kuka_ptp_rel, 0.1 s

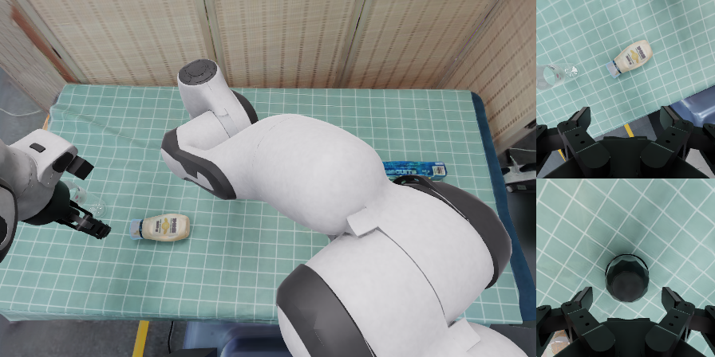R joints 25 35 5 -99 -4 133 137, 581 83 102, -1 0 -100, -50 86 0, 85. L joints 6 -33 3 -150 1 117 -8, 361 307 299, 0 0 -100, -49 -87 0, 85. Camera 200 -30 858, 38 0 -92, -4 -100 -1

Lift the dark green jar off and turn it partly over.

R: PTP_REL {A1 0.05, A2 0.75, A3 -0.06, A4 0.07, A5 -0.07, A6 0.68, A7 0.05}
R: GRIP(85.0)
L: GRIP(85.0)
